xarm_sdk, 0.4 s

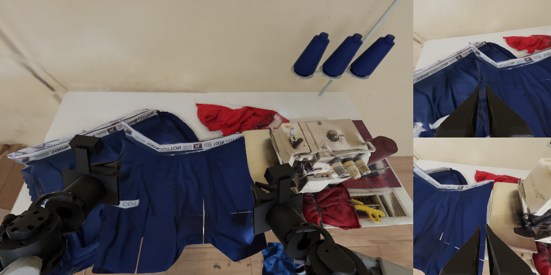R 535 -339 150, 78 1 -62, 0 -100 -1, 10. L 666 -32 153, 73 -29 -62, -37 -93 0, 13. Base. Camera 453 -170 573, 49 -19 -85, -26 -96 6
right.set_servo_cartesian([535.2, -339.2, 149.5, -179.3, -51.4, -0.4])
right.set_gripper_position(99)
left.set_servo_cartesian([666.2, -32.2, 153.3, 179.8, -51.5, -21.5])
left.set_gripper_position(125)
base.move(0.0, 0.0, 0.0)

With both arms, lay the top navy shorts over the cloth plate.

right.set_servo_cartesian([527.1, -371.2, 131.1, -178.6, -51.8, 1.0])
right.set_gripper_position(0)
left.set_servo_cartesian([649.2, -67.8, 140.7, 178.0, -51.8, -19.3])
left.set_gripper_position(0)
base.move(0.0, -0.1, -0.1)
